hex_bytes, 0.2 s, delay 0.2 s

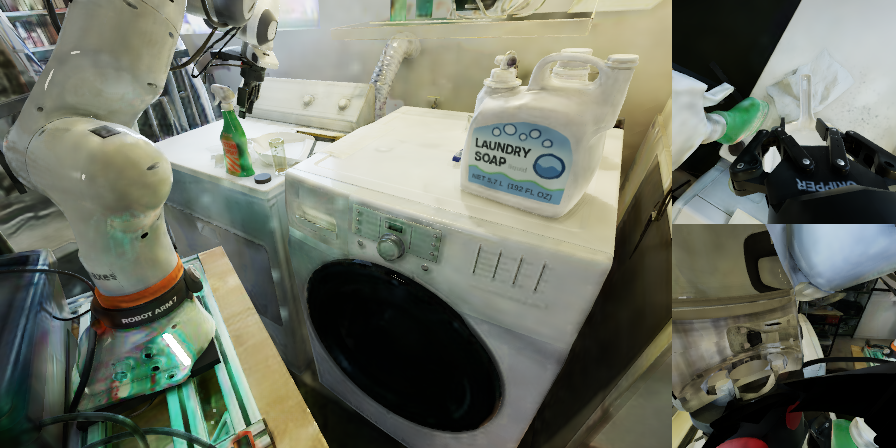R -317 276 1090, -39 92 2, 14 3 99, 58. Camera 429, -4 56 83, 100 7 0

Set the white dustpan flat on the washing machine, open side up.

7E48198948078187E856F
